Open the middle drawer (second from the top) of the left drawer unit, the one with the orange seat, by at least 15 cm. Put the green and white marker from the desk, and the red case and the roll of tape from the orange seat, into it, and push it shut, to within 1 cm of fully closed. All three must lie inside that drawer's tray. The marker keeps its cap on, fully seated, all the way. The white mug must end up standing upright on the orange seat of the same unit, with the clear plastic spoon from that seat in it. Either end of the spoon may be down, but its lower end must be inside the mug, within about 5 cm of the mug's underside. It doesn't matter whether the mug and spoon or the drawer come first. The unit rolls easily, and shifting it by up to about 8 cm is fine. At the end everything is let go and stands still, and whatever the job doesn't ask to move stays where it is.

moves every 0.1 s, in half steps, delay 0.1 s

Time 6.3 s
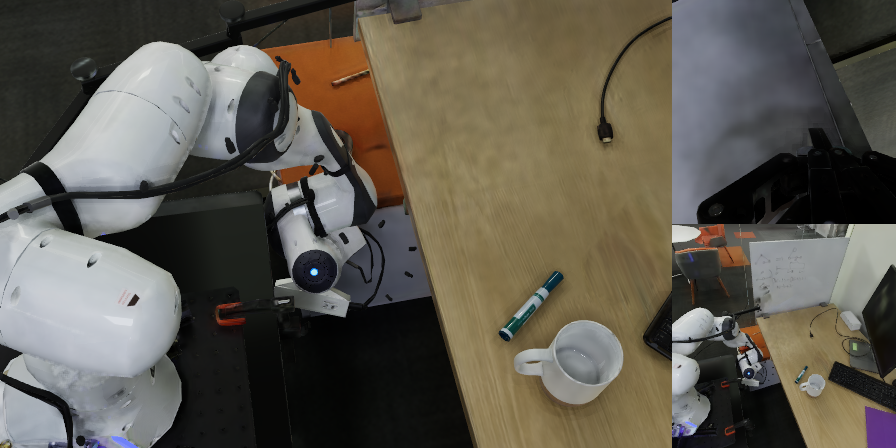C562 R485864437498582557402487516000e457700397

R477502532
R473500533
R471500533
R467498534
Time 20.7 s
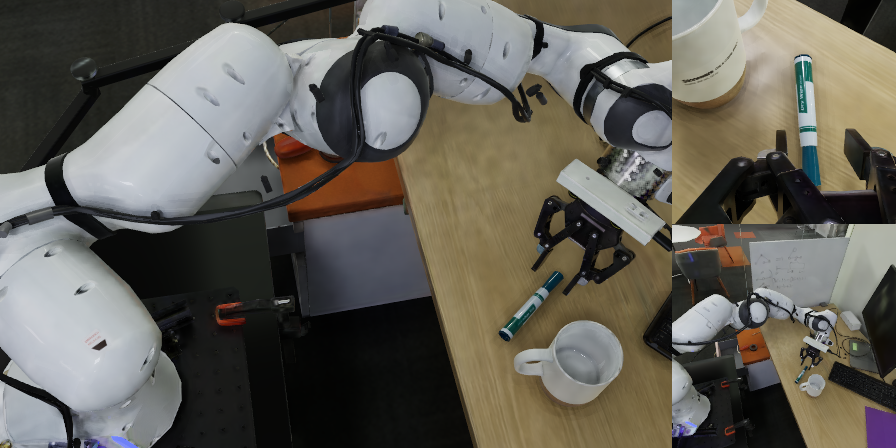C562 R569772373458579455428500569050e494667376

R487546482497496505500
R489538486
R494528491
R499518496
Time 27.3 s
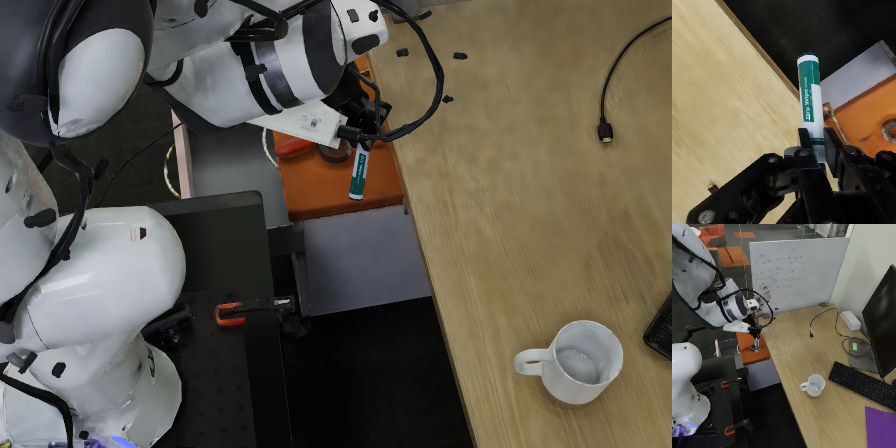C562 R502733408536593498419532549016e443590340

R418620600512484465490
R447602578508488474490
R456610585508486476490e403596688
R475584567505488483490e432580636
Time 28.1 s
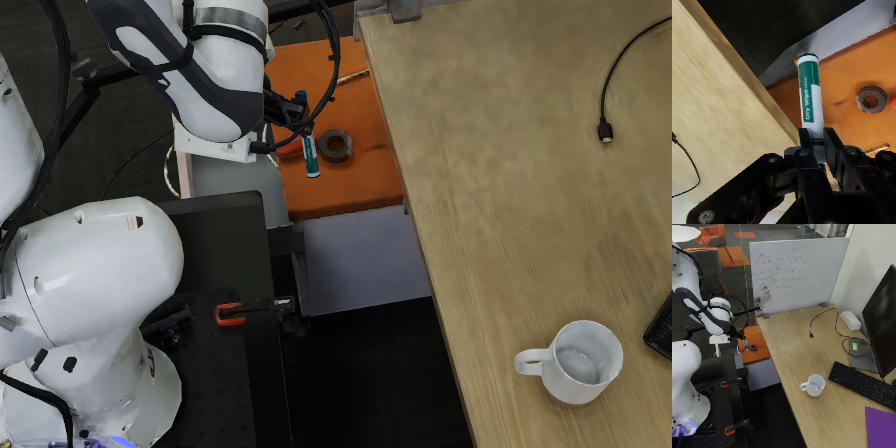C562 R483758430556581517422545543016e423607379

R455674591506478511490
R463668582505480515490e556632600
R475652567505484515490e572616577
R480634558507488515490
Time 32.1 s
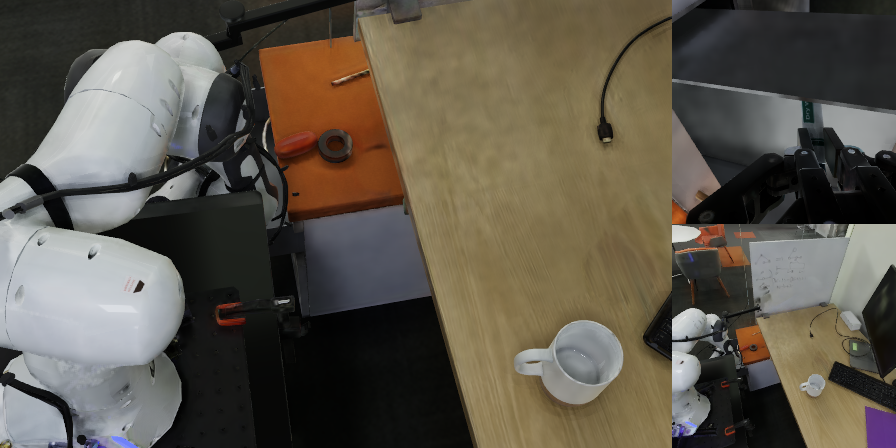C562 R448865454525583549406533492016e443702400

R500498500500500500540
R500498500500500500540
R500498500500500500540
R500498500500500500533
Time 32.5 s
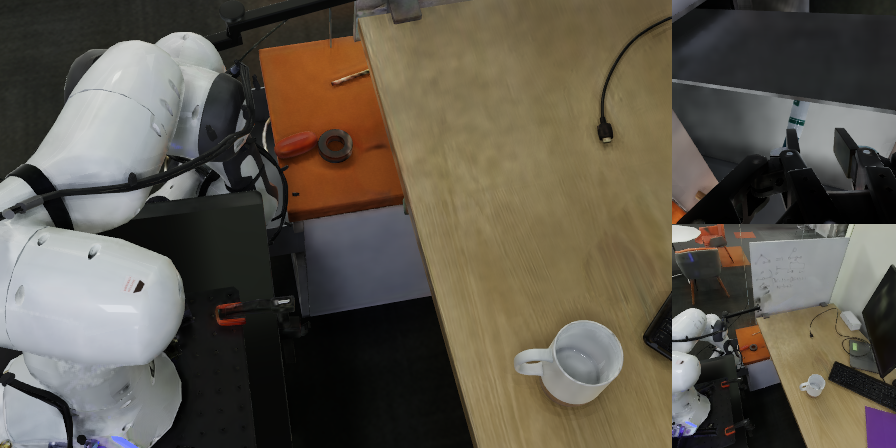C562 R448865454525583549406533492038e443702400

R500498500500500500525
R500498500500500500516
R500498500500500500507
hold
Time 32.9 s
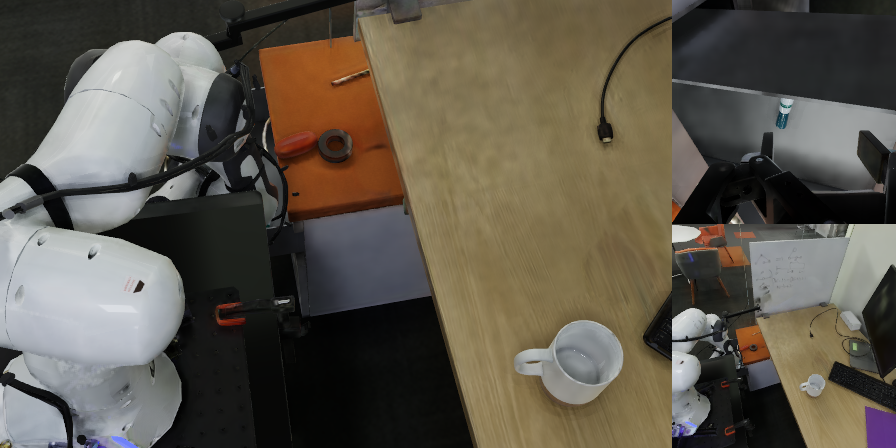C562 R448865454525583549406533492068e443702400

hold
hold
hold
hold
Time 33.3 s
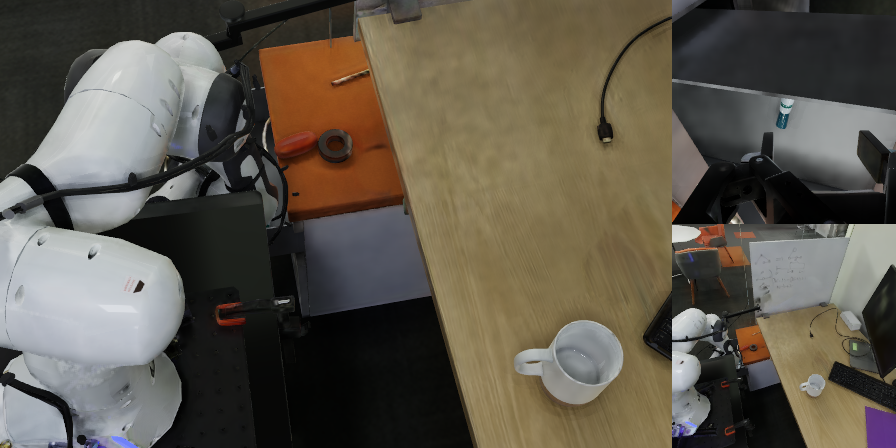C562 R448865454525583550406533492068e443702400

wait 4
R497472492501504504500
R496444487499508508500
R501426484498516514500
R509414484500524520500
R520406484500530524500
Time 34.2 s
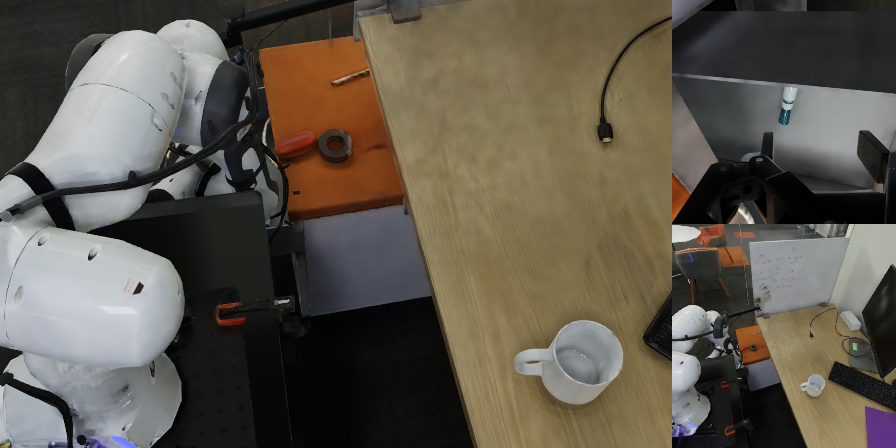C562 R448860453525584548405530496068e445696401

R523404482499532527500
R525396490500536524500
R524388500502538522500
R530380511508544521500
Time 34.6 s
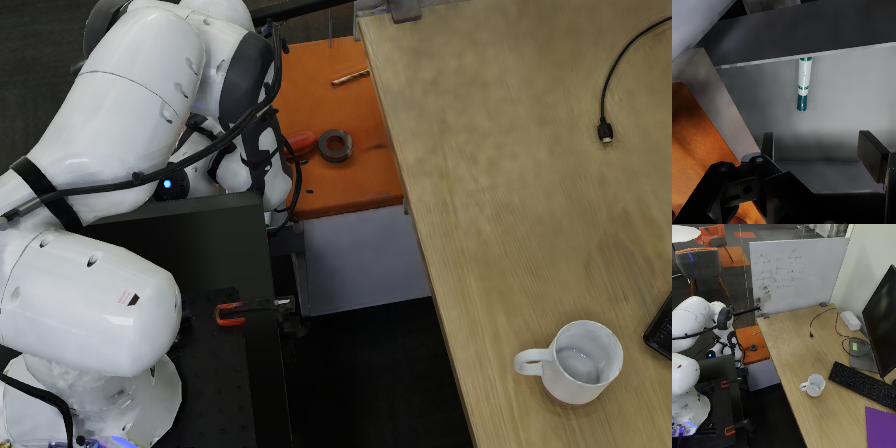C562 R453847453523587544403520511068e453683403

R540374519512550520500e566386484
R552380528515556518500e571398475
R562390530519560517500
R565416533522556510500
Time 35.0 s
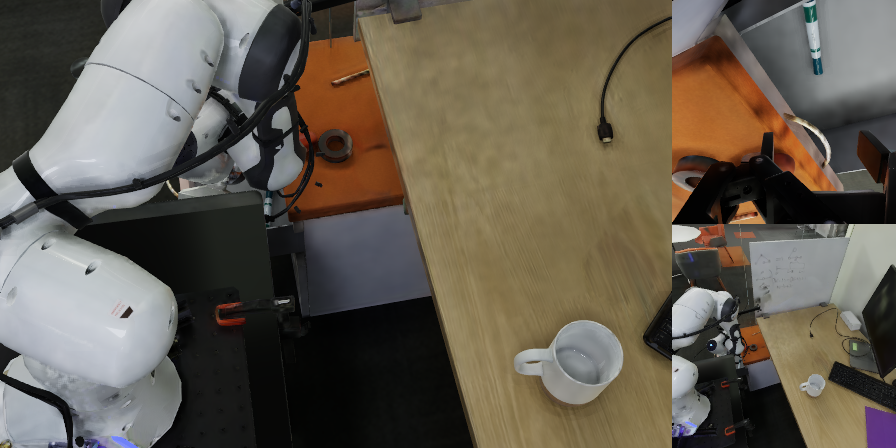C562 R459831458524587543406510534068e461670401

R561440536525550506500
R542474533523538502500e539498479
R526500530518528501500e531522482
R511510518514518500500
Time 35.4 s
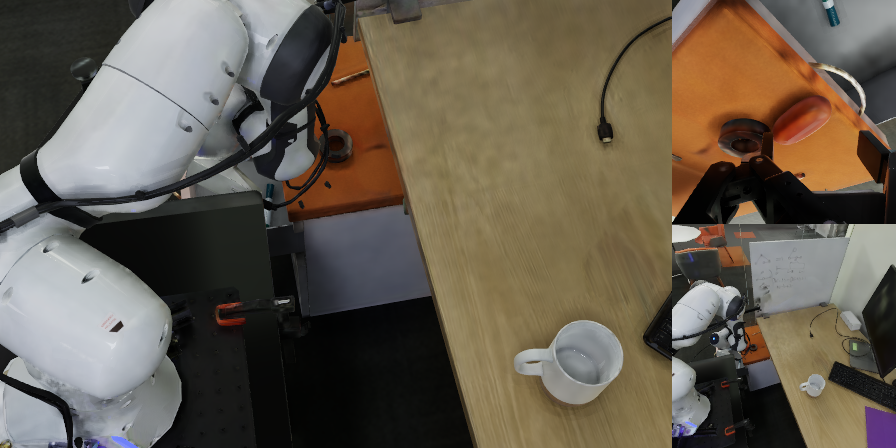C562 R468821464530584545415502553068e469663398

R506516509508512499500
R501516506506508499500
R497512509506506499500
R498510511506506499500
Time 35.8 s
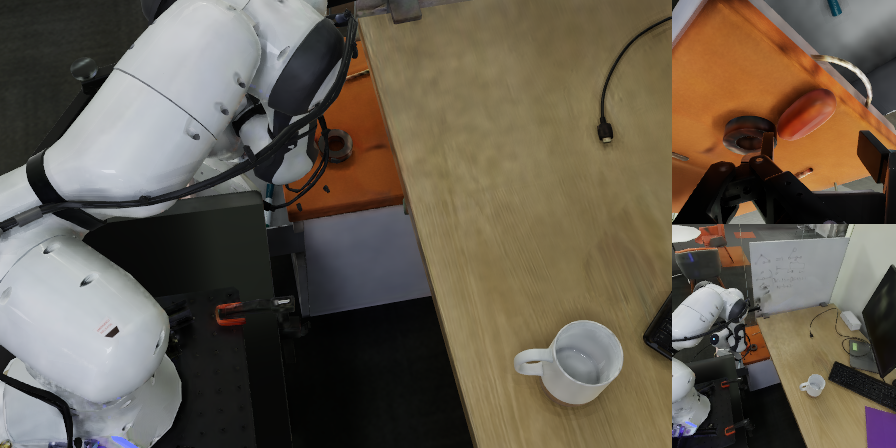C562 R470822465532583545418500557068e472665396

R500510510506506499500
R499512506506504499500
R501510504
R501506504
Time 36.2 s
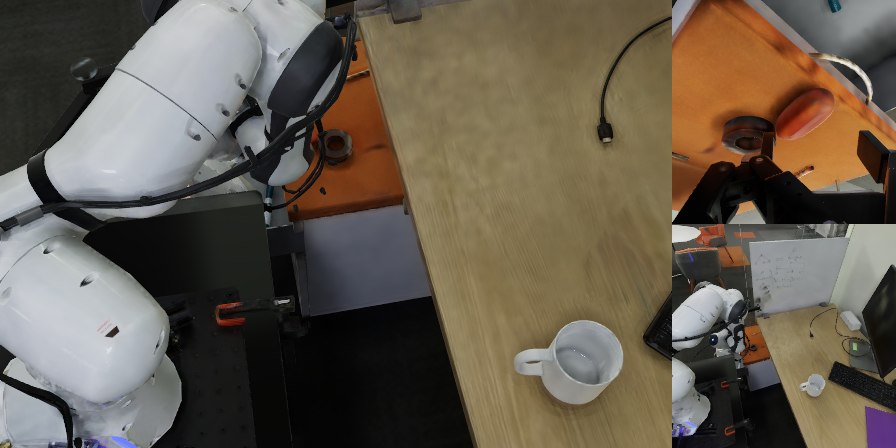C562 R469823465533582546419500559068e471665396

R501502504
R501498504
R501498504
hold
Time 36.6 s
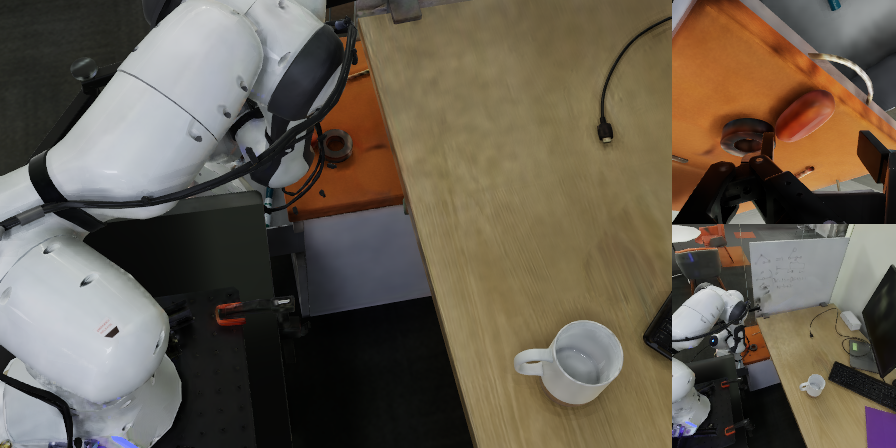C562 R469823466534582547419499559068e471667396

hold
hold
hold
R506518511504500497519
R510538525507500495519
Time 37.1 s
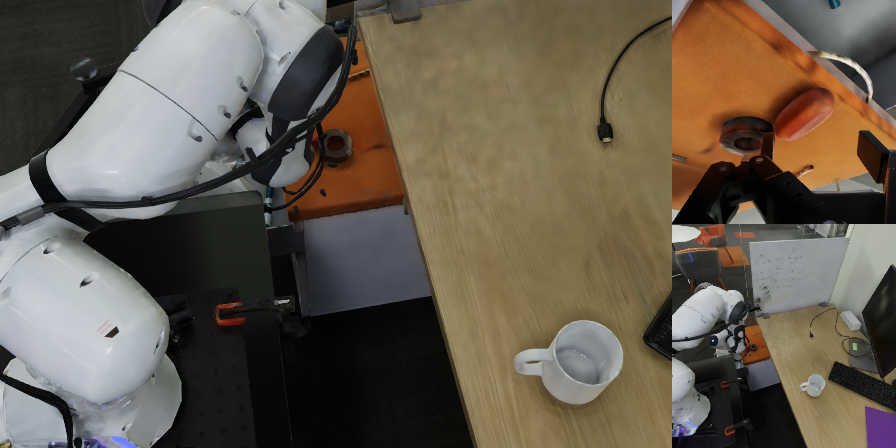C562 R470823466534581548419499559069e471667396

R515552528511500492517
R513562526511502492507e499580496
R510560521509502492500e497574496
R507552519507502495500
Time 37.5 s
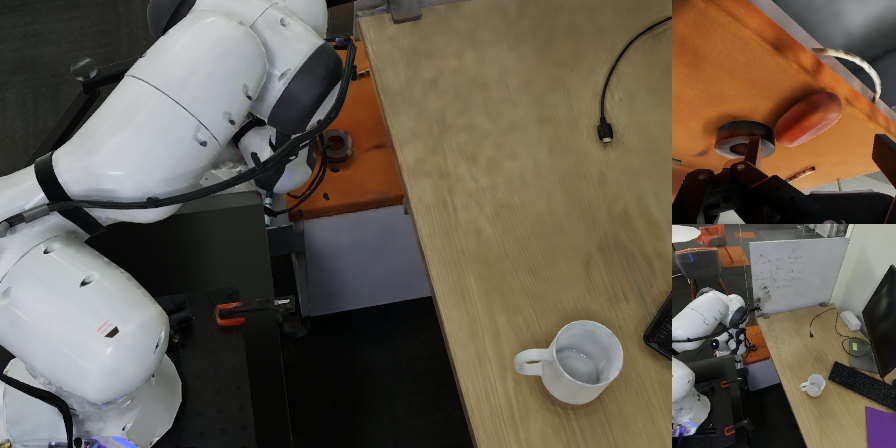C562 R472829469536578551419499558087e471673396

R509538515505500495500
R510526512505500495500
R508514511
R506508509
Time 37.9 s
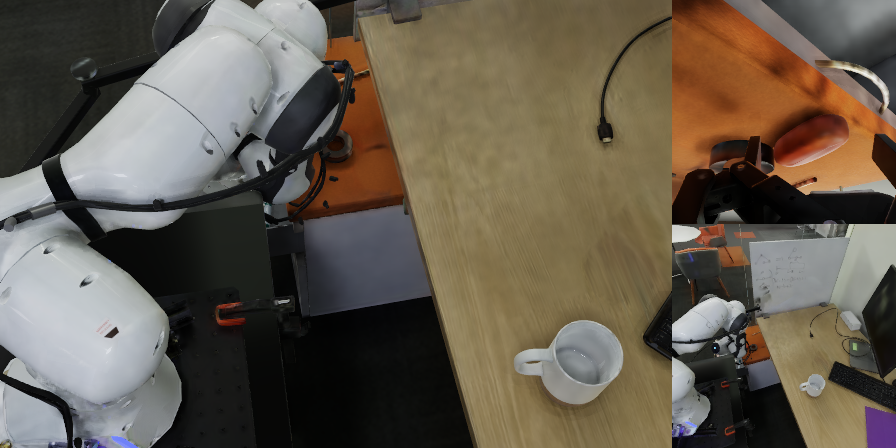C562 R472834470538576553419500559087e471680396

R501502508
R501500506
hold
hold
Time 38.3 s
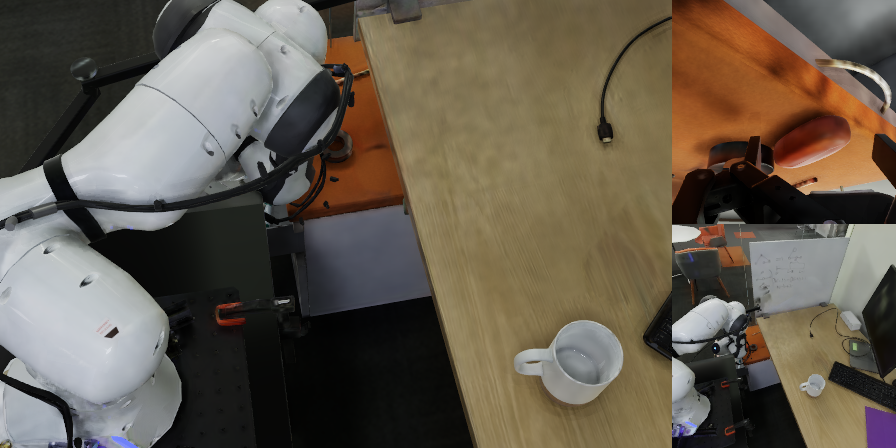C562 R473835471538575554419499559087e471681396

hold
hold
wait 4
R500500500500500500460
R500500500500500500460
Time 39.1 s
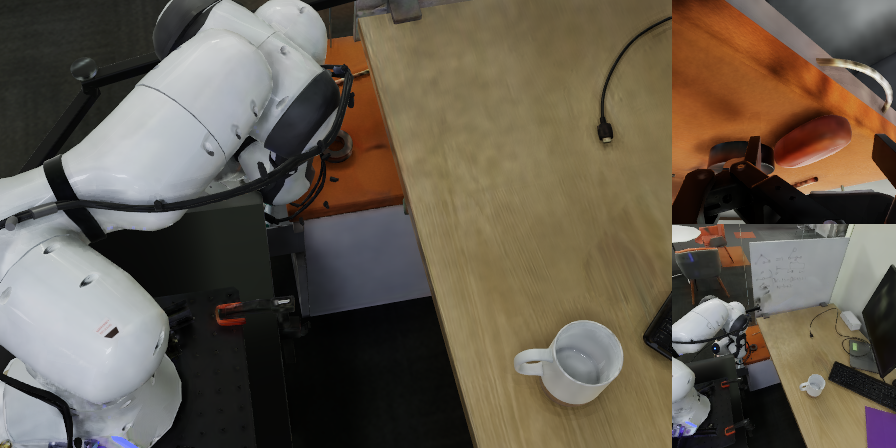C562 R473835471539575554419500559086e471682396

R498500500500500500460
R498500500500500500460
R500500500500500500460
R500500500500500500460
